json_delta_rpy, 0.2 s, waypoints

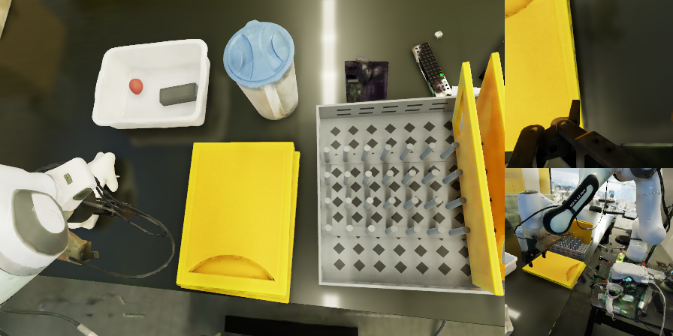R 531 288 239, 6 -4 -100, 11 99 -3, 88. Camera 453 -195 906, 25 24 -94, 6 -97 -24

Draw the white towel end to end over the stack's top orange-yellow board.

{"arm": {"position": {"x": 10.5, "y": 93.1, "z": -25.4}, "rotation": {"roll": 0.6, "pitch": 1.4, "yaw": -2.0}}}
